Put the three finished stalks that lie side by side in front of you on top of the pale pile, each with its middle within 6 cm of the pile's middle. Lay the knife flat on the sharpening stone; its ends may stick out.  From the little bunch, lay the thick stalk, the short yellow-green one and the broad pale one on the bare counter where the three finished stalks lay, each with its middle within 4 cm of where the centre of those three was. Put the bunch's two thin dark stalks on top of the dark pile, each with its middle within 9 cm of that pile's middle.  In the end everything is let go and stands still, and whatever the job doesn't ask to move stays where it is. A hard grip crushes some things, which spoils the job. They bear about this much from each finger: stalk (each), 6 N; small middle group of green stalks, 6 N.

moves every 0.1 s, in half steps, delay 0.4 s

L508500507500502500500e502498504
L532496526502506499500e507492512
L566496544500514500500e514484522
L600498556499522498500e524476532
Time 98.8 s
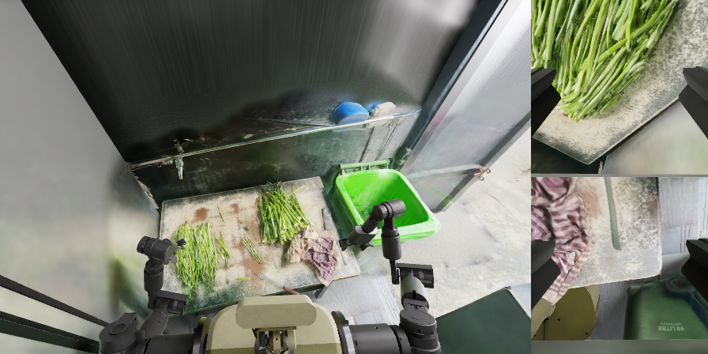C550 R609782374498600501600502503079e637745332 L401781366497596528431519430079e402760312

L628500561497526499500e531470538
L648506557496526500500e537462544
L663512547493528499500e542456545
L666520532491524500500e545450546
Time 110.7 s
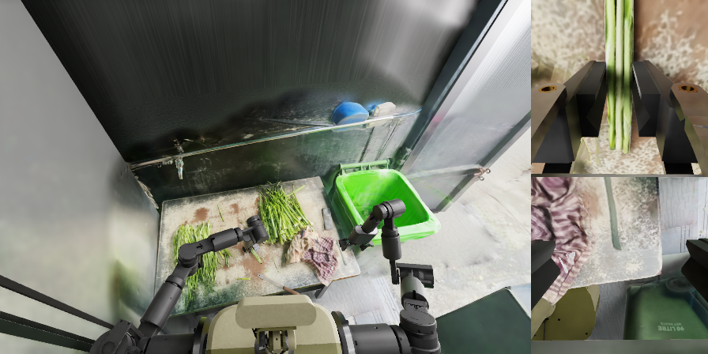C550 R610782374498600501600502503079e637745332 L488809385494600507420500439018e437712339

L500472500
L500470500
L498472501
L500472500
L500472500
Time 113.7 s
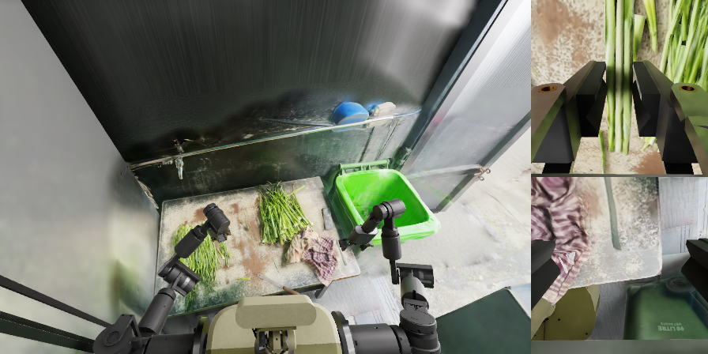C550 R610782374498600501600502503079e637745332 L445789389499599512410504457018e412740331

L430514471496486502500e487524480
L461508482498494501500e492512489
L486502494e498504496
L496500500
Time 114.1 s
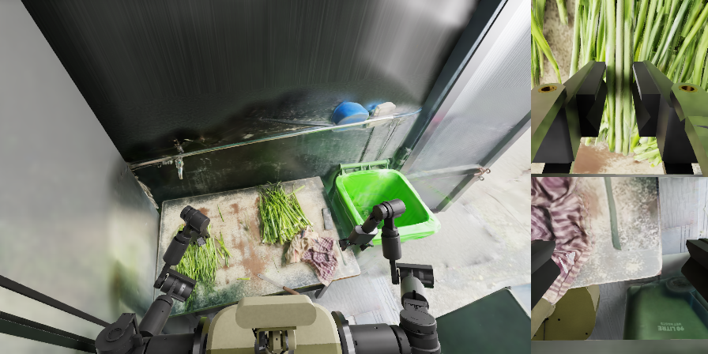C550 R610782374498600501600502503079e637745332 L422792383495600508416500445018e408748325

hold
hold
hold
L500512500e502506495
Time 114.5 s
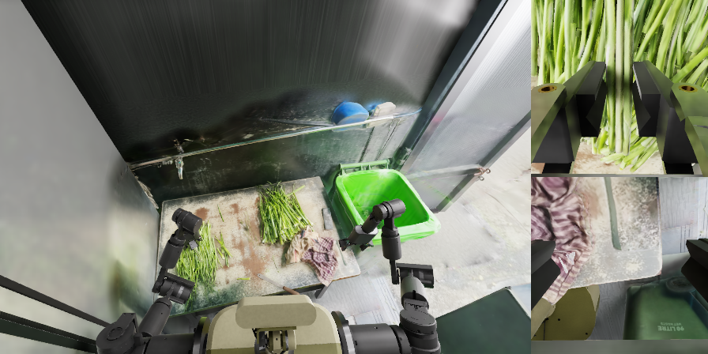C550 R610782374498600501600502503079e637745332 L417793381495600507418500443018e406751322

L502540499e505518484
L502546499e504520482
L500524500e502510490
L500504500
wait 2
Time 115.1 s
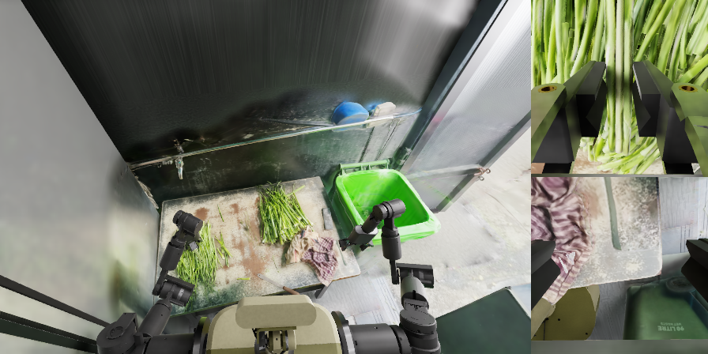C550 R610782374498600501600502503079e637745332 L416800381494600507418499442018e406753321

hold
L498500501500500500509
L500500500500500500509
L499500498500500500508
hold
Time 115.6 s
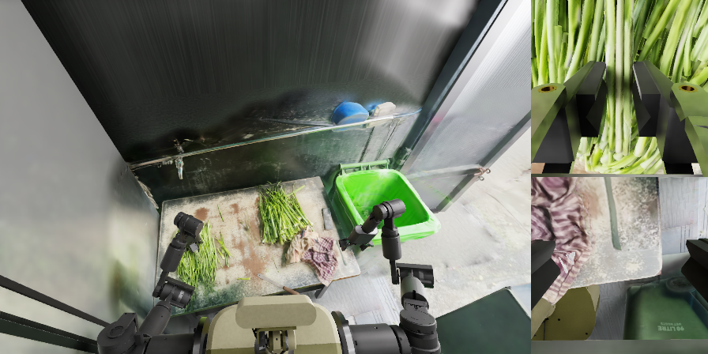C550 R610782374498600501600502503079e637745332 L416800381494600507418499442018e407754320

hold
hold
hold
L500488500
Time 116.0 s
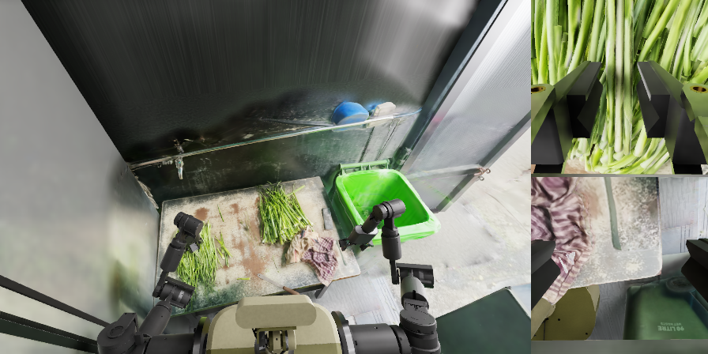C550 R610782374498600501600502503079e637745332 L416800381494600507418499442026e407753320

L500476500
L501472502
L501472502
L500472500
L500484500
L500496500
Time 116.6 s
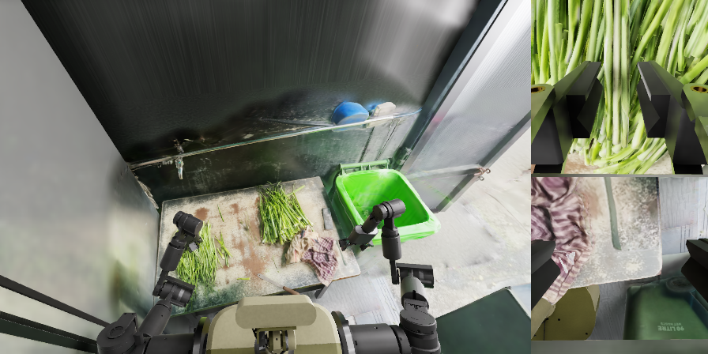C550 R610782374498600501600502503079e637745332 L416797381494600507418499442026e407752321

hold
hold
R488508495500496500500e493504499
R455526483495482498500e470516498
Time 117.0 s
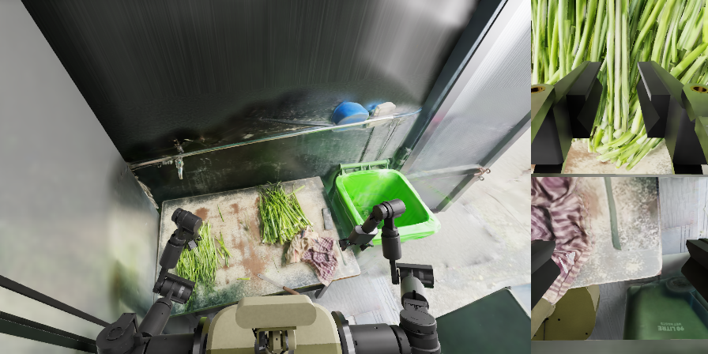C550 R610782374498600501600502503079e637745332 L416793381494600507418499442026e407751323

R412550467492466498500e442530497
R378562449492454498500e418540491
R352564431490442498500e398542484
R333558417493432499500e386540477
R326546407498430501500e382534470
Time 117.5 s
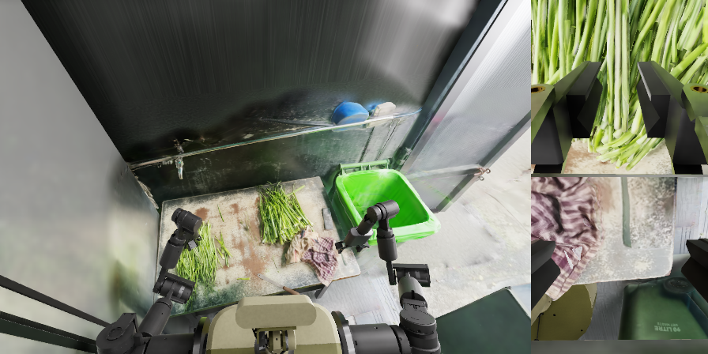C550 R600788370499600497599502516079e630748331 L416793381494600507418499442026e407751323

R333530408502432504500e388526464
R346512410506436506500e396516462
R369500420508444507500e413510465
R401494437508458507500e435504471
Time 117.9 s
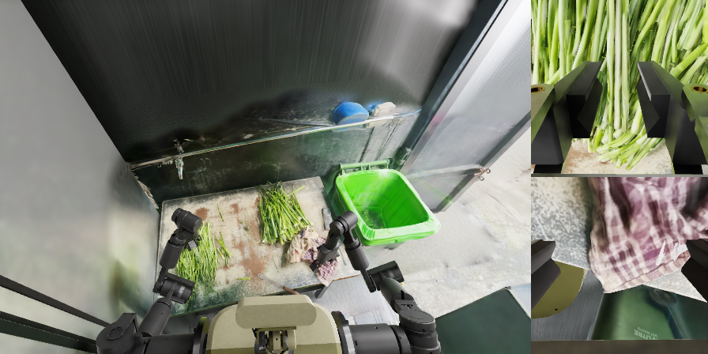C550 R567800353503600493580502561079e609756327 L416793381494600507418499442026e407751323

R442494463505476504500e461502482
R479496486501492502500e485500492
R496498497
hold
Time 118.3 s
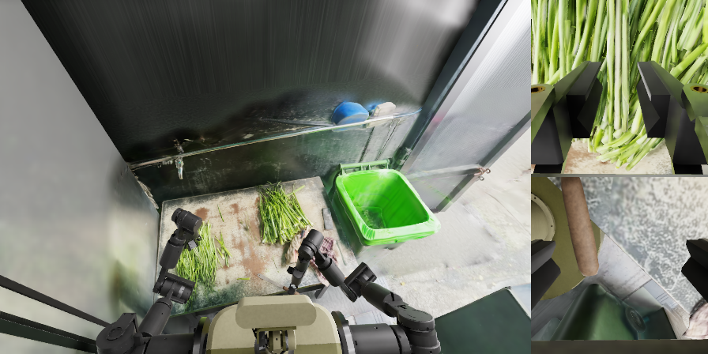C550 R539801336500600499548501588079e591758321 L416793381494600507418499442026e407751323

hold
hold
R497516499e501508488
R493544499e500522466
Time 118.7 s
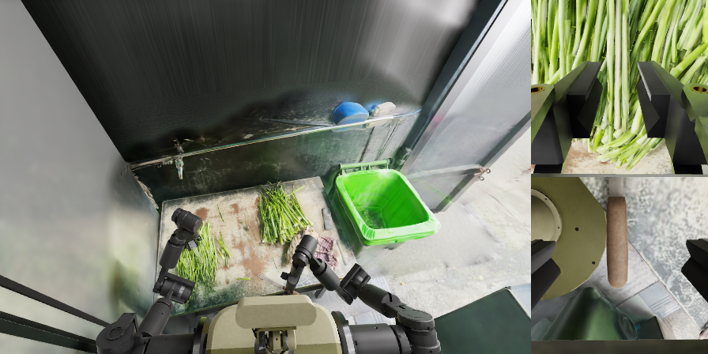C550 R536801335499600500545501589079e587759318 L416793381494600507418499442026e407751323

R495550498501500497500e498524462
R499528498e499512480
R500506500
hold
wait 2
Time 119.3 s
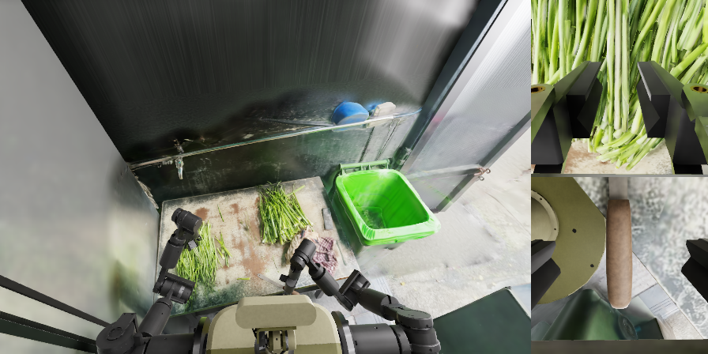C550 R535809334500600500545500589079e587762313 L416793381494600507418499442026e407751323

R500500500500500500460
R500500500500500500460
R500500500500500500460
R500500500500500500465
R500500500500500500485
hold
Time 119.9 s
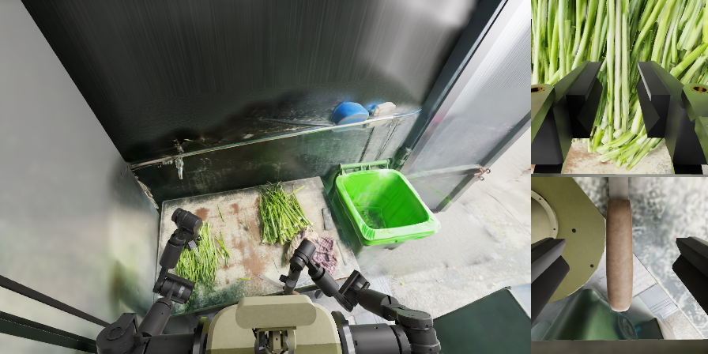C550 R535809334500600500545500589050e587762313 L416793381494600507418499442026e407751323

hold
hold
R500488500500500500507
R500476500
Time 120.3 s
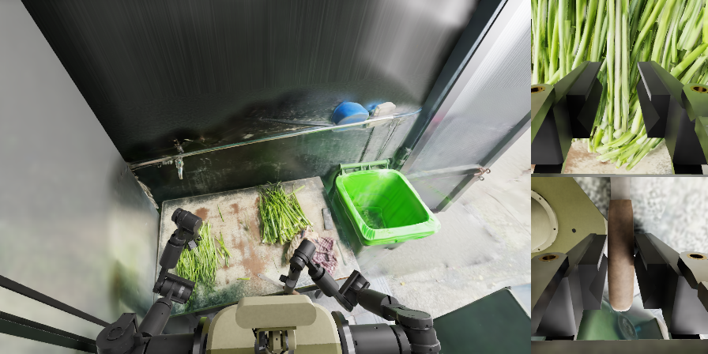C550 R535809334500600500545500589019e587762313 L416793381494600507418499442026e407751323

R499472498
R500472500e502484526
R500470500e506480533
R500472500
R500482500
R500480500
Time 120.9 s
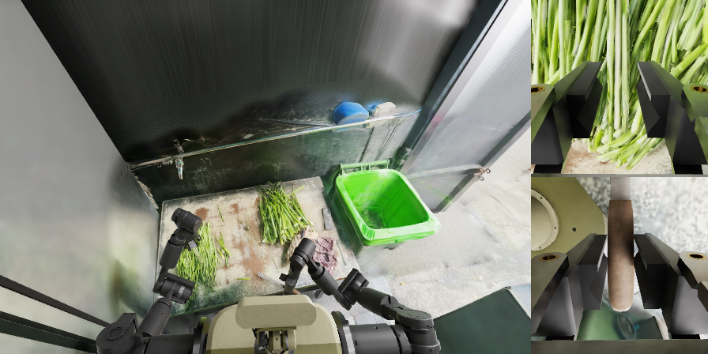C550 R535803335500600500545500589019e586760316 L416793381494600507418499442026e407751323

R500474500e504480529
R498472501e507474535
R501470502
R500472500
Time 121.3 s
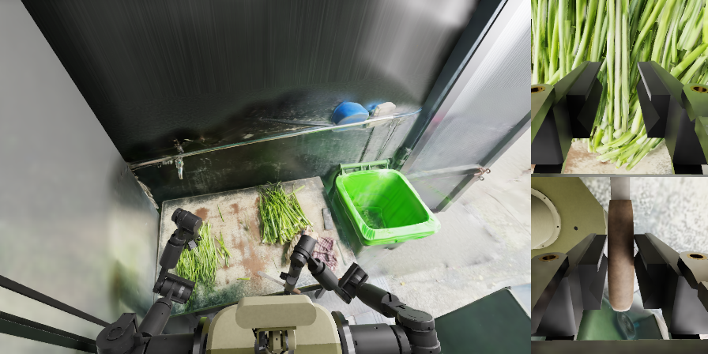C550 R536799335501600500545499590019e585757320 L416793381494600507418499442026e407751323

R500472500
R500480500e511476528
R500494500e518482525
hold
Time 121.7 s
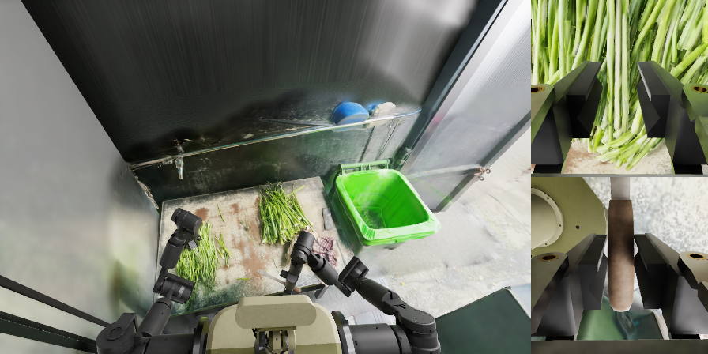C550 R535793335501600500545499590019e585752325 L416793381494600507418499442026e407751323

hold
hold
hold
R499498512501504502500e501498502
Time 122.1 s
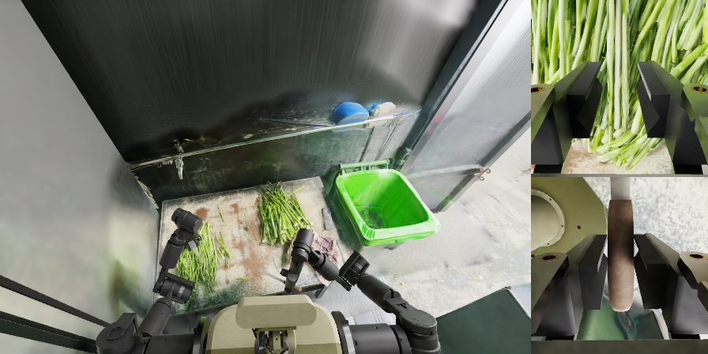C550 R535790335500600501545499589019e586749329 L416793381494600507418499442026e407751323

R498496542501514502500e502492508
R498494581504526503500e502484517
R504488618506538503500e504476525
R518484649506548503500e505470531
R539480672507554505500e507462535
R565480681508558502500e511458537
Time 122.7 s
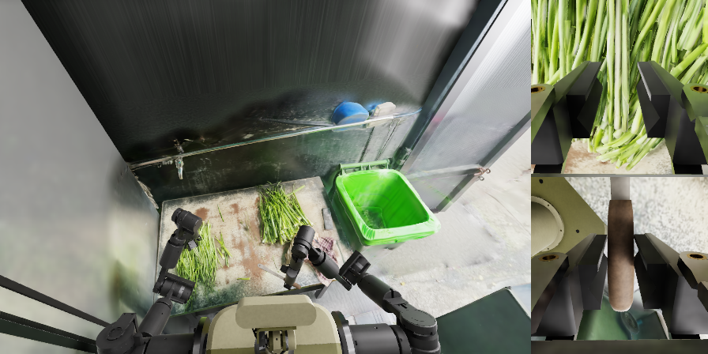C550 R535789343499600501554499584019e586747331 L416793381494600507418499442026e407751323

R591480680505558502500e511450542
R611480665504556503500e513446541
R627484645503554501500e516444539
R630490617499548498500e515440537
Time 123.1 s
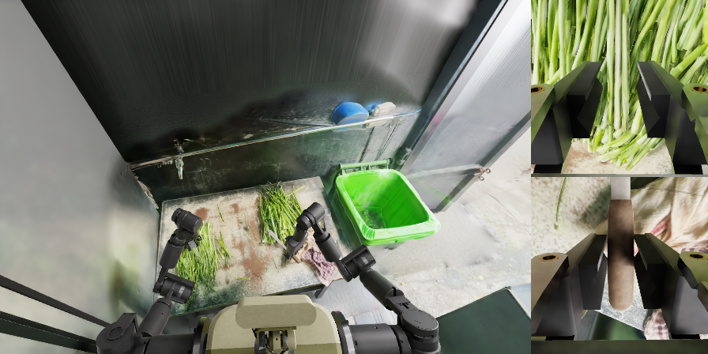C550 R543786379498600507582497557019e588740338 L416793381494600507418499442026e407751323

R627494589496540500500e516438534
R613498562494532501500e519442531
R594504541492526502500e518446525
R574508524493518504500e517454518
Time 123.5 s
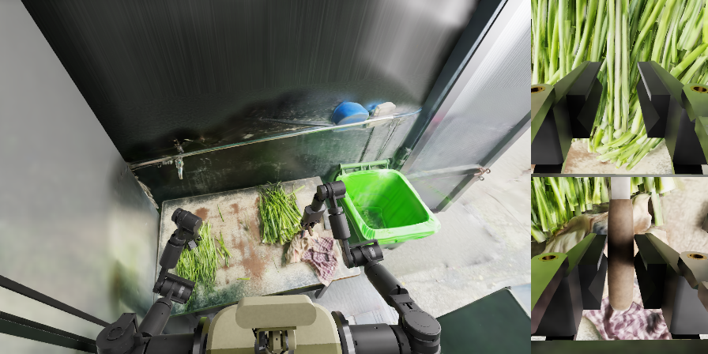C550 R569783410502600508598497521019e591729346 L416793381494600507418499442026e407751323

R553506515495512503500e515466515
R533504507496508502500e510472510
R518500504e506482506
R507502501e504490503
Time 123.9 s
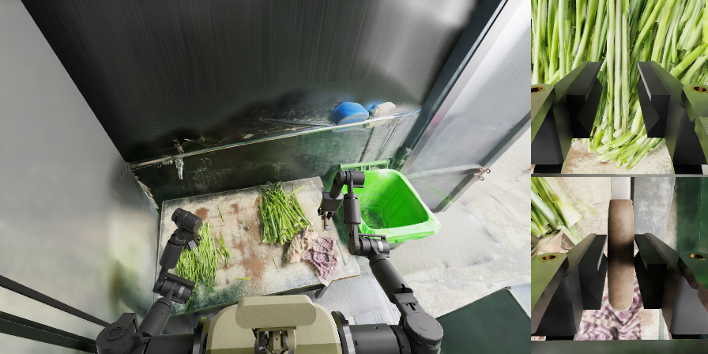C550 R589784420501600503600499502019e594718351 L416793381494600507418499442026e407751323

Re502490504
Re501490502
Re502490504
Re502490504
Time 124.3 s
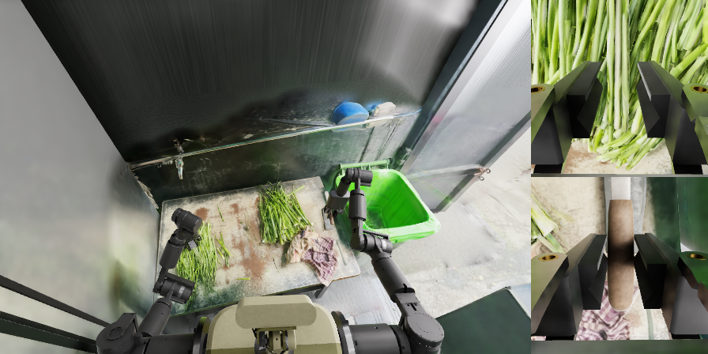C550 R594784421500600501600500499019e596714353 L416793381494600507418499442026e407751323

R504538503498502501500e504504500
R508608502e512530493
R507622496499504498500e512544489
R503564494e506524494
R502514499
hold
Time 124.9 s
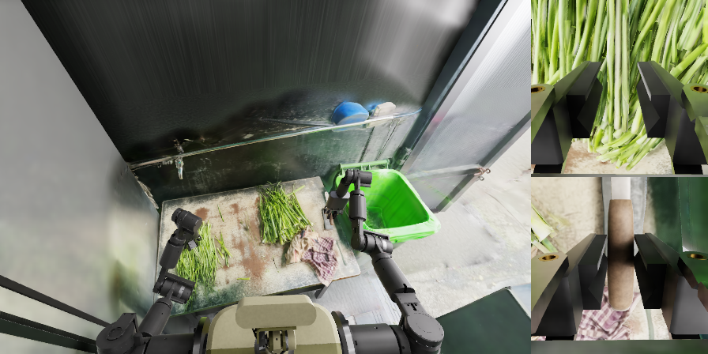C550 R595794422500600501600500498019e596716352 L416793381494600507418499442026e407751323

hold
hold
hold
R500500500500500500526
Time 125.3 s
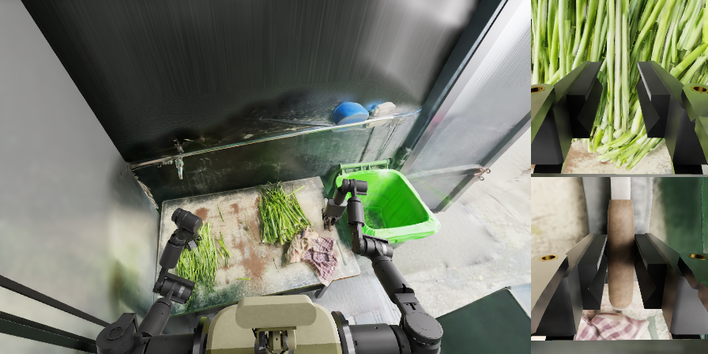C550 R595803421501600500600499496019e598720351 L416793381494600507418499442026e407751323

R500500500500500500526
R500500500500500500521
R500500500500500500505
hold
hold
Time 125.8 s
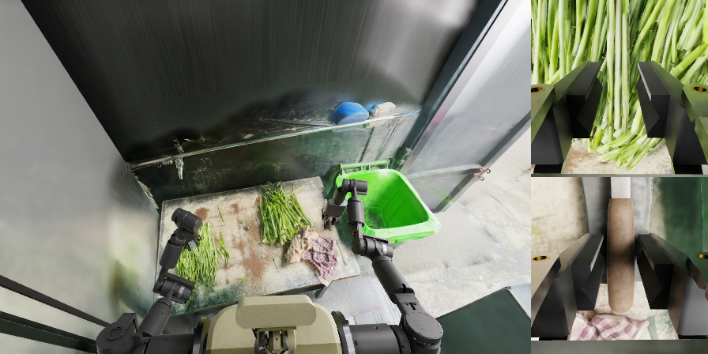C550 R595803421501600500600499496040e598720351 L416793381494600507418499442026e407751323

hold
R500488500
R500476500
R500470500
R500470500
R500472500
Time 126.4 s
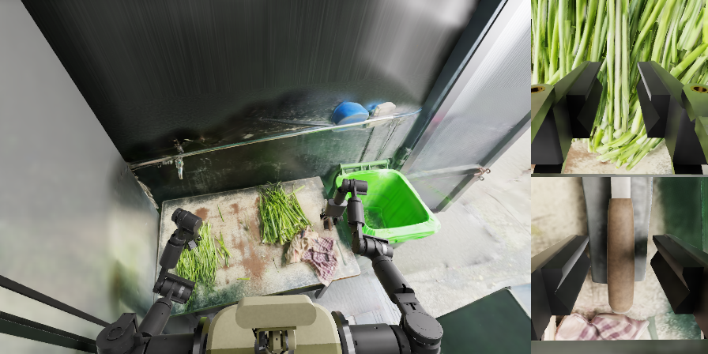C550 R595802421501600500600499496044e598720351 L416793381494600507418499442026e407751323

R500472500
R500472500
R500472500
R500484500
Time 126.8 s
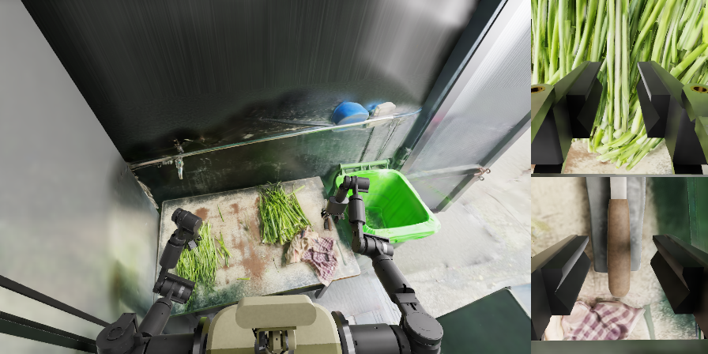C550 R596796421501600500600499496044e598718352 L416793381494600507418499442026e407751323

R500496500
hold
hold
L505500502e504498503
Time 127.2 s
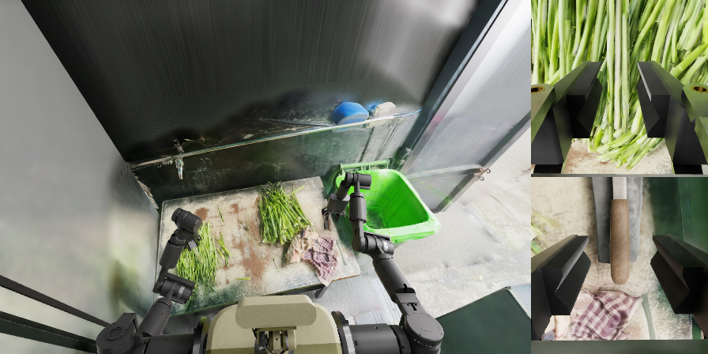C550 R595791421501600501600500496044e598717352 L416793381494600507418499442026e407751323

L524500503500498504500e512496505
L547502507503498510500e520492508
L567504507505498513500e529490507
L582508504507498517500e538490507
L591510501511500517500e542488507
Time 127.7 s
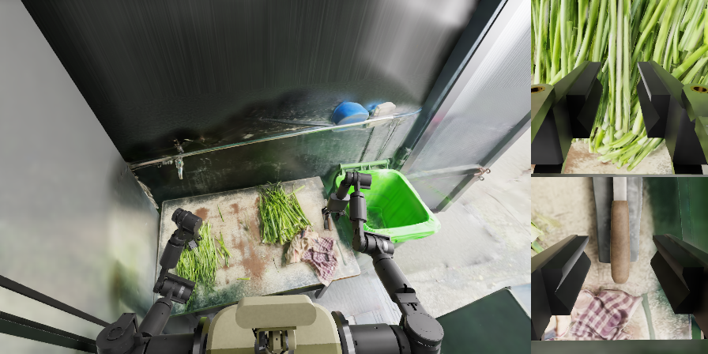C550 R595791421501600501600500496044e598716352 L418793381493599507419498441026e409750323

L596512497514500518500e546488505
L595514490514498518500e548486506
L588516487515498515500e548486504
L575516487516500512500e543490500
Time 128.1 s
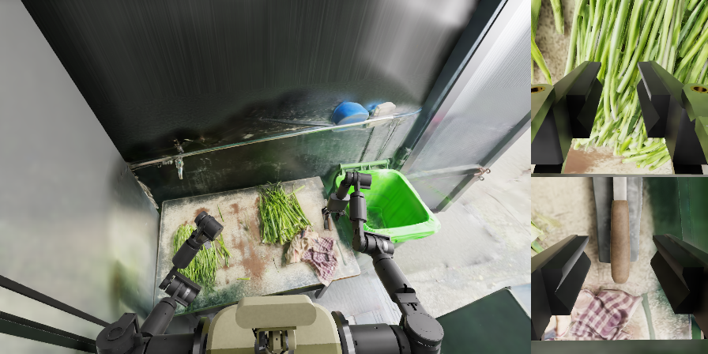C550 R595791421501600501600500496044e598716352 L434795382481597513421492439026e416748325

L563514487515500510500e538490500
L546510489511500508500e530492500
L526506493505500504500e518494500
L510502497e507498501
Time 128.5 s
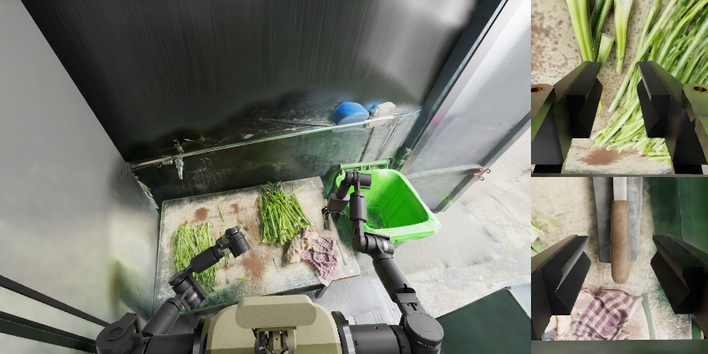C550 R595791421501600501600500496044e597716352 L453798380469592523423491436026e425745326

hold
hold
hold
hold
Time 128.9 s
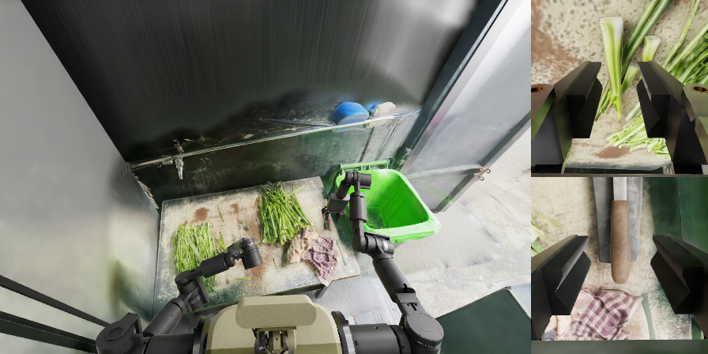C550 R595791421501600501600500496044e597716352 L459799379466590527424491436026e429744325

L497514504e497508495
L493542513e497518486
L490548512e497518486
L494524506e499508494
L498506501
hold
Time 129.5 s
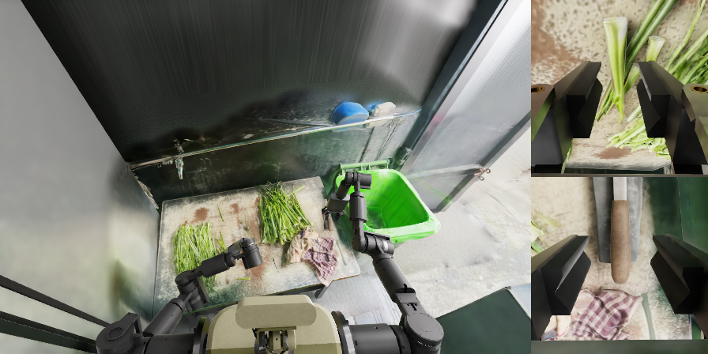C550 R595791421501600501600500496044e597716352 L459803380466590528424491436026e430745325

hold
hold
L496502497
L495502496
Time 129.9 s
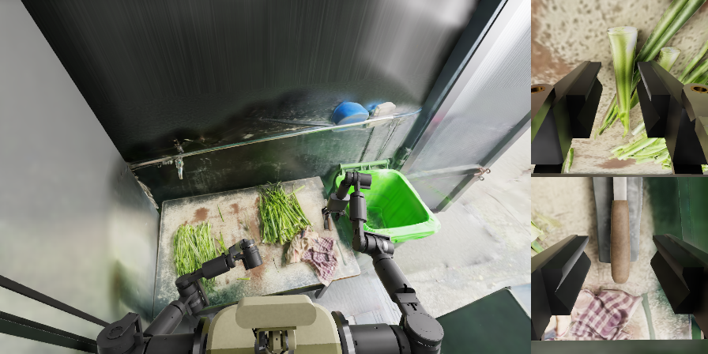C550 R595791421501600501600500496044e597716352 L459806381467590528424491436026e430747323

L496502497500498500490
L500500500500498500490
L500500500500500500492
hold
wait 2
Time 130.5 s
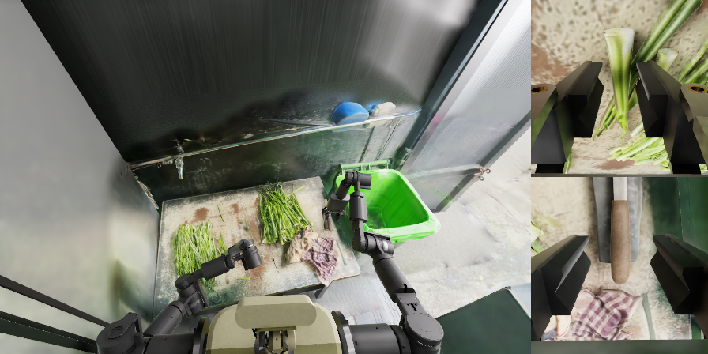C550 R595791421501600501600500496044e597716352 L459806380466590527424491436015e429747323

L500488500
L500476500
L500472500e491476521
L501470502e490474524
L500472500
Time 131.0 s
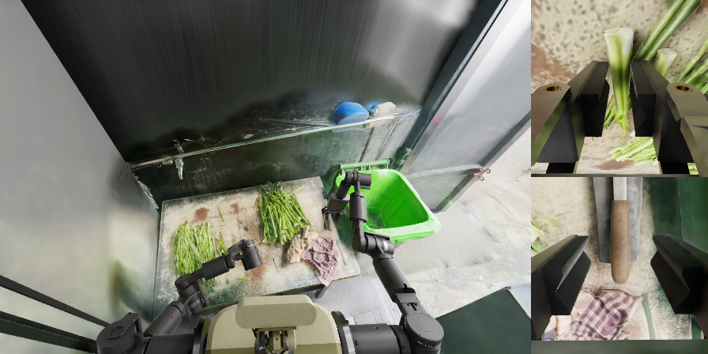C550 R595791421501600501600500496044e597716352 L458806380466590527424491435015e429746324

L500472500
L500476500
L501488502e495486512
Le494488510
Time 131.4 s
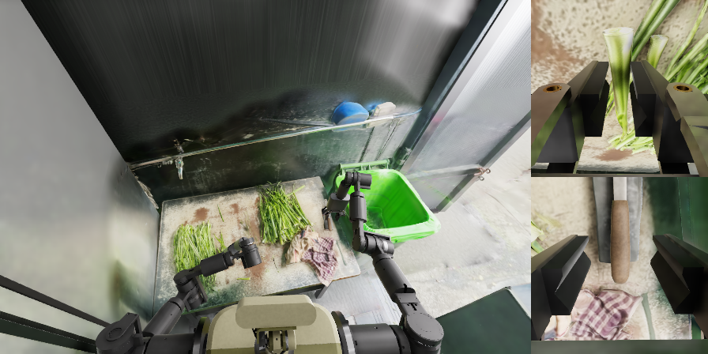C550 R595791421501600501600500496044e597716352 L458800380466590527424491436015e428743327

hold
hold
hold
L533504494500520500500e504504495
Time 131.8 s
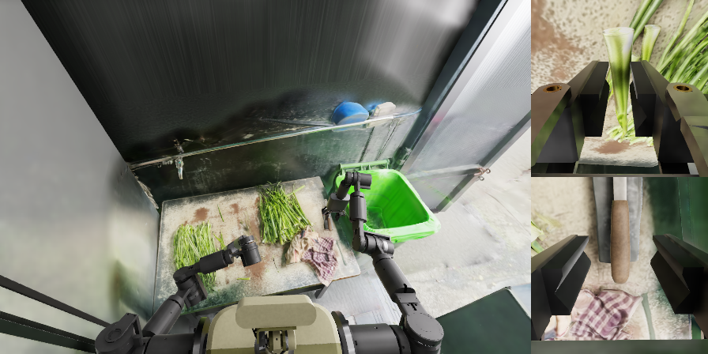C550 R595791421501600501600500496044e597716352 L458797380466590527424491436015e428741328

L610514473502566499500e512510489
L664524442501598497500e518516483
L635522435499580498500e516512487
L559510466500534500500e511504494
L511502494
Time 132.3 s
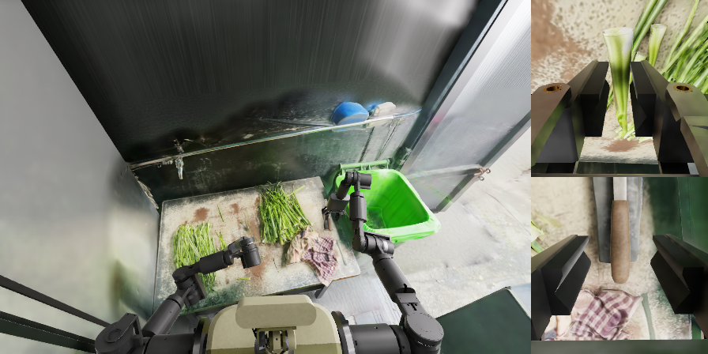C550 R595791421501600501600500496044e597716352 L468797379473590535412491454015e428741328

hold
hold
hold
L496512502e499508494
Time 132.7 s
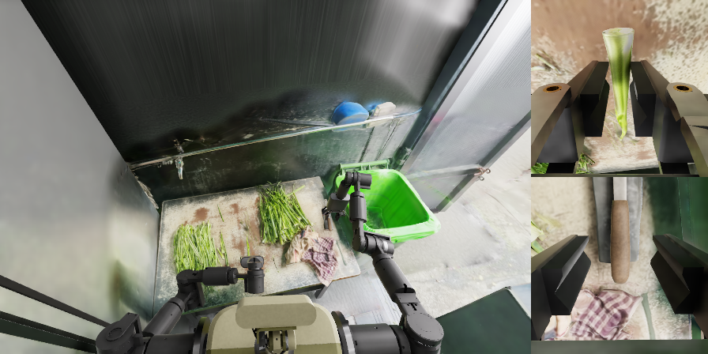C550 R595791421501600501600500496044e597716352 L487800370488590542401492488015e430743326

L490536507501496502500e498522483
L489542508e499524480
L495522503e499514489
L499504498
hold
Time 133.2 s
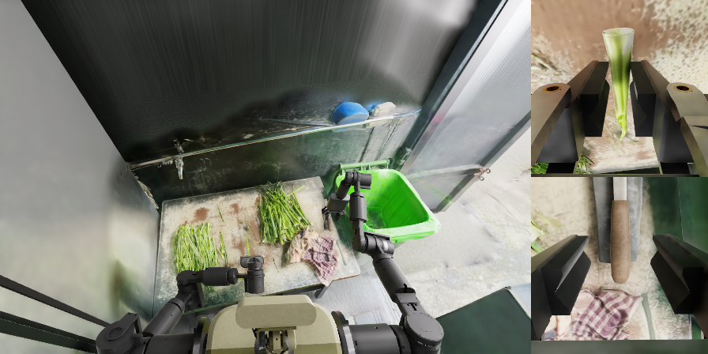C550 R595791421501600501600500496044e597716352 L486803371487590542401492487015e430744325

hold
hold
L500502500500500500513
L500502500500500500513
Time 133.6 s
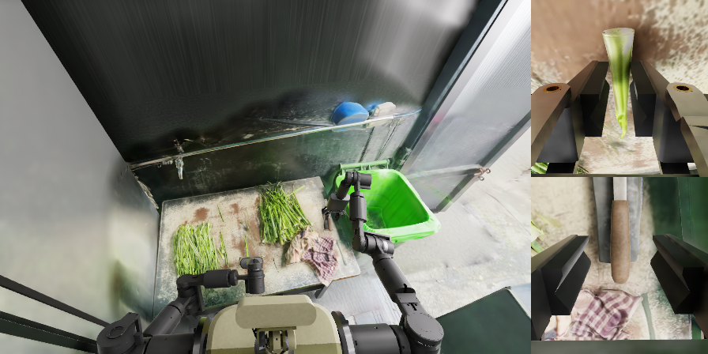C550 R595791421501600501600500496044e597716352 L485806371486590542401491486015e430747323

L500500500500500500510
hold
hold
hold
hold
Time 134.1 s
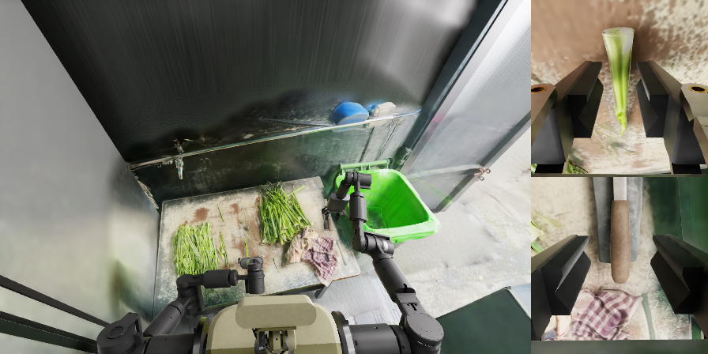C550 R595791421501600501600500496044e597716352 L485806371486590542401491486026e430747323

L500488500
L500476500
L502472499
L500472500
L501472502e498474522
L501484502e498478517
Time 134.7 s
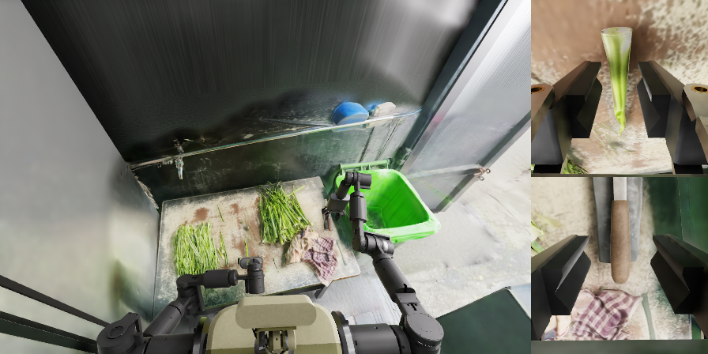C550 R595791421501600501600500496044e597716352 L484805371486590542401491486026e430746324

L498494501
L500500500
hold
hold
